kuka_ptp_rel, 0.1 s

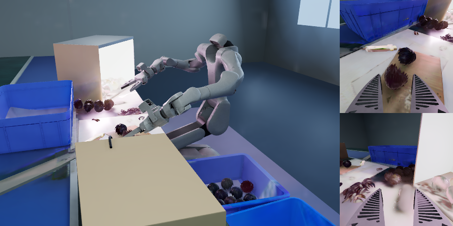R joints -119 -55 36 -135 64 -37 7, 539 -253 95, 84 43 -35, 45 -89 -1, 84. L joints 23 67 58 -55 -43 14 -69, 665 398 45, 51 -60 -61, -76 -65 0, 82. Camera 954 1751 657, -32 -88 -34, -94 34 0

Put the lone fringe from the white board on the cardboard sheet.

R: GRIP(85.8)
L: PTP_REL {A1 -0.04, A2 -0.03, A3 0.01, A4 0.11, A5 0.02, A6 -0.10, A7 -0.05}
L: GRIP(85.9)
